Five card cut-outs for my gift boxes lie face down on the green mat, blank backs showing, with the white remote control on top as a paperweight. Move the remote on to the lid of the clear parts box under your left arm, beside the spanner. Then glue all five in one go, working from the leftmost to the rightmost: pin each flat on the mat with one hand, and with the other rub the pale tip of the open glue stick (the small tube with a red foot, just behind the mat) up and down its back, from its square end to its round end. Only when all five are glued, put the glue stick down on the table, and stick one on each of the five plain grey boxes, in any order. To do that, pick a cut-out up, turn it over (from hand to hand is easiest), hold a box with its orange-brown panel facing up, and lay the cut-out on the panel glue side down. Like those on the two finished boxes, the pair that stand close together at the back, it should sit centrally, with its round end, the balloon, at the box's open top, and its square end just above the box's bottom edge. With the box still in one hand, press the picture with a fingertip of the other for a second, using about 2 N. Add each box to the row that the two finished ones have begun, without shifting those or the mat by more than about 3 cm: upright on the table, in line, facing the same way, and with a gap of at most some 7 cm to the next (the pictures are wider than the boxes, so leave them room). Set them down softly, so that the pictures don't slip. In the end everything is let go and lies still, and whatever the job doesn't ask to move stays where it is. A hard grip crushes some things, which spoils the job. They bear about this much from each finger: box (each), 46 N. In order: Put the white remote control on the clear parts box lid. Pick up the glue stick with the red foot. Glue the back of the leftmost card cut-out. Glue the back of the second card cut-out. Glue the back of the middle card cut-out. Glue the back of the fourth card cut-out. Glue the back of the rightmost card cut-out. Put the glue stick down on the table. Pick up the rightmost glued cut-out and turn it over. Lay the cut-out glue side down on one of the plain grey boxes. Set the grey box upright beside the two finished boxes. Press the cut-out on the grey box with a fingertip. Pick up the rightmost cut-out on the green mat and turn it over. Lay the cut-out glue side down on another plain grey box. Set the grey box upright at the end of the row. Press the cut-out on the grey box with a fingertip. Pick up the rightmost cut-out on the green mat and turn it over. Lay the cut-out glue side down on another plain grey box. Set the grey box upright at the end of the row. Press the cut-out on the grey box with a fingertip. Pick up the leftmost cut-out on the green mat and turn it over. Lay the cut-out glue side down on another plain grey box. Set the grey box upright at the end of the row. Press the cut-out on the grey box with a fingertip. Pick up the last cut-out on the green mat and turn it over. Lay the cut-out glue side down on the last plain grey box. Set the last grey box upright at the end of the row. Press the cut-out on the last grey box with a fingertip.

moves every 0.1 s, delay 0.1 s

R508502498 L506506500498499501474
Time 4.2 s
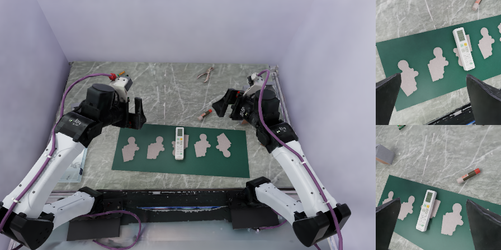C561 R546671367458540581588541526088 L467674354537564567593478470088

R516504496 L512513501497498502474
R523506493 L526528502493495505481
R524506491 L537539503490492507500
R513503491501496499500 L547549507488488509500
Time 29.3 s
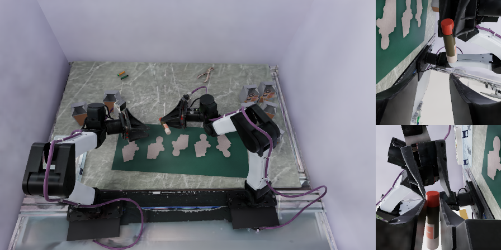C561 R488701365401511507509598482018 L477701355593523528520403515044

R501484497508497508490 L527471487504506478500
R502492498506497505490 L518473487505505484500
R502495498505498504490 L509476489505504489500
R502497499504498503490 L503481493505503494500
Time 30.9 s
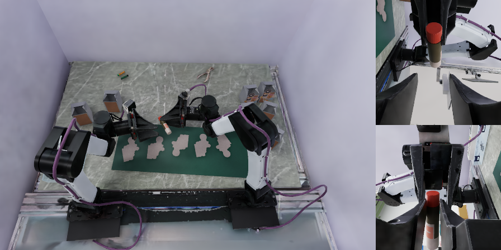C561 R488696363400501502501599489018 L485694352597502523499401512044

hold
L505500502
L510499503
L515499505
L516498508500497501500
L514497512501496501500
L512495514501495501500
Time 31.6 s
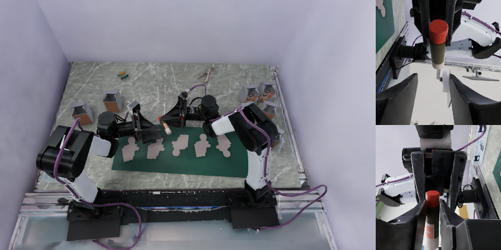C561 R488696363400501502501599489018 L490695350598503520500401513044

L510495514502495500500
L509496514502496500500
L510496513502496500500
L510495513503496500500
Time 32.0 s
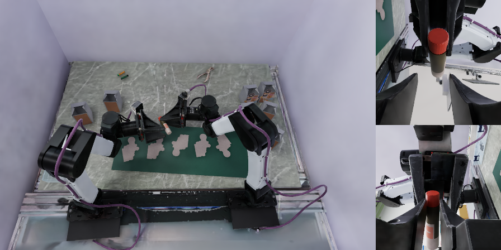C561 R488696363400502502501599489018 L493695351598503522500401514044

L509494512503497500500
L505494511502497500500
L503495511502497500500
L502496510502497500500
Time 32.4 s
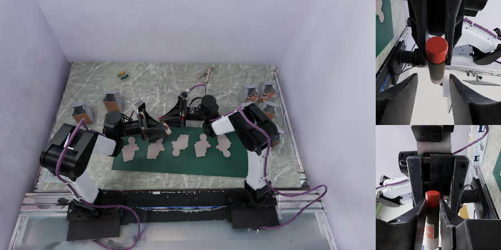C561 R488696363400502502501599489018 L495695352598503522500401513044

L501496510502497500500
L501496509502497500500
L501496508
L501498505
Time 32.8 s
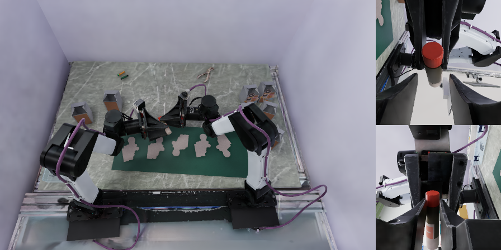C561 R488696363400502502501599489018 L495694354597503524500401512044

L501499502
hold
hold
hold
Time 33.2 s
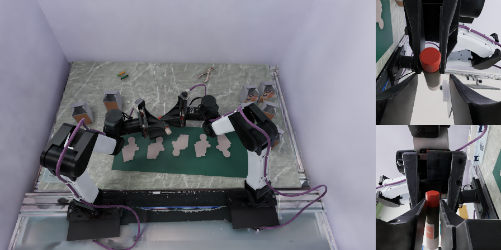C561 R488696363400502502501599489018 L495694355597503525500401512044

hold
L500499499500501500460
L500499499500501500460
L500499500500501500469
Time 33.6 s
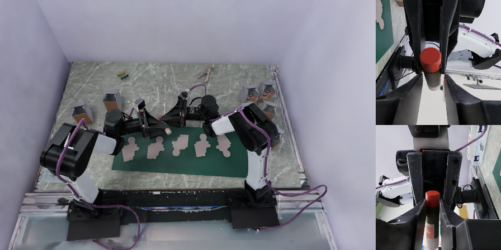C561 R488696363400502502501599489018 L495694355597503525500401512024

L500499500500500500483
L500499500500500500483
L500499500500500500483
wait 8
R500500500500500500527
R500499500500500500527
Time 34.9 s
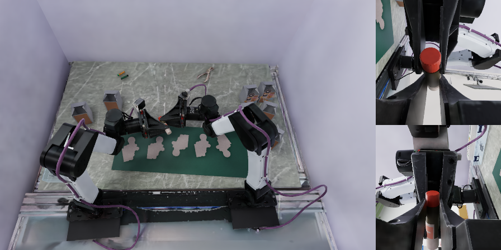C561 R488696363400502502501599489018 L495694355597503525500401512017

R500499500500500500525
hold
L499498500
L499498500
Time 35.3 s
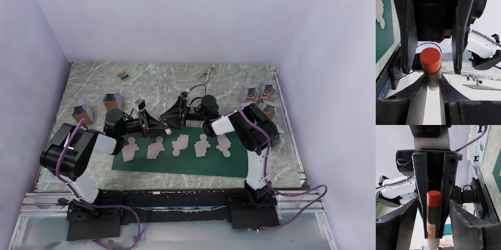C561 R488696363400502502501599489043 L495694355597504525501401513017

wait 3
R507500500
R515500500
R521500499
R525500498
R524499494
R520495492
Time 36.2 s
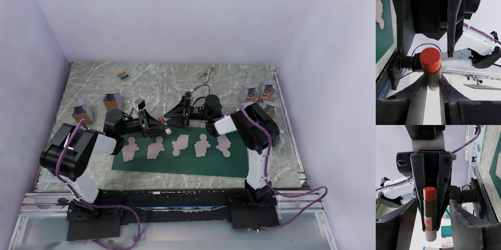C561 R492698365400503504502599487043 L495694355597503525500401512017

R517493491503498501500
R516494492503498501500
R515495492503498501500
R515496492
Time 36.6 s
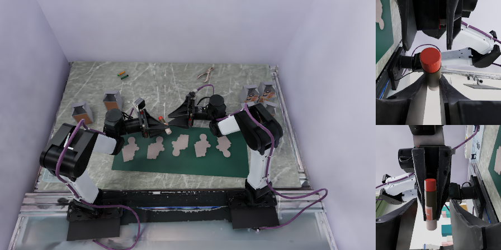C561 R496697365400503504502599487043 L495694355597503525500401512017

R515496492
R512496492
R509495492503499501500
R507495492503499501500
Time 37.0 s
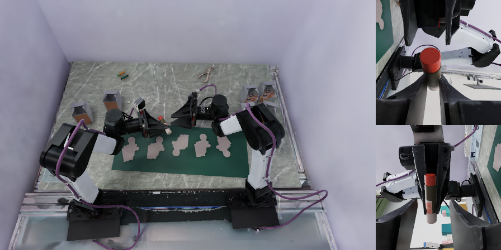C561 R498697365400503503502599487043 L495694355597503525500401512017

R506495492
R506495492
R506496493
R505496494
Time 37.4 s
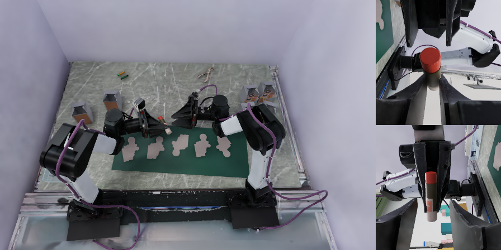C561 R499697364400502503502599488043 L495694355597503525500401512017

R503497497
hold
hold
hold
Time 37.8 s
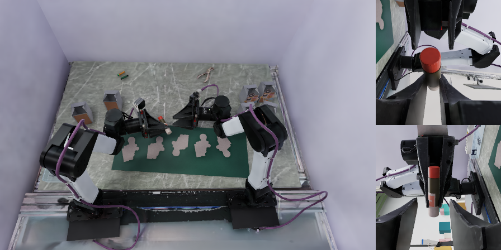C561 R500696363400502502501599490043 L495694355597503525500401512017

hold
R495504499504500499460 L496503498504501502490
R491507498509499498460 L492506496509502504490
R480514495521497496470 L484512492519504509490
